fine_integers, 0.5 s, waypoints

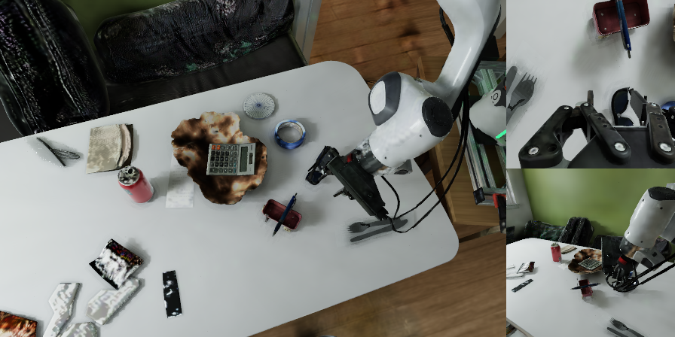R 501 259 99, 35 -1 -94, 71 -65 27, 54. Camera 674 623 881, 3 -46 -89, -100 -7 0
50118,25921,9924,26830,12230,4748,5362

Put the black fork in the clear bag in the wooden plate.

37569,33610,7646,31086,4762,-27,5309
